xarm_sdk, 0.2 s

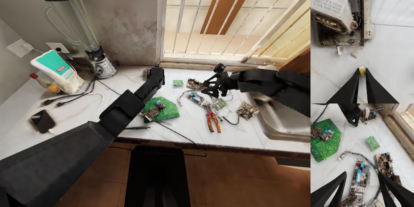R 531 -242 135, 42 56 -71, 86 -49 12, 68. L 648 18 14, 34 0 -94, 0 -100 0, 13. Base. Camera 218 24 492, 50 0 -87, 1 -100 0
right.set_servo_cartesian([531.1, -242.4, 134.6, 170.3, -43.7, 67.4])
right.set_gripper_position(575)
left.set_servo_cartesian([648.4, 18.2, 14.2, 179.9, -19.9, -0.2])
left.set_gripper_position(110)
base.move(0.0, 0.0, 0.0)

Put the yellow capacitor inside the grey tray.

right.set_servo_cartesian([531.0, -242.5, 134.5, 170.4, -43.6, 67.2])
right.set_gripper_position(581)
left.set_servo_cartesian([648.5, 17.7, 15.9, 179.8, -20.0, -0.5])
left.set_gripper_position(0)
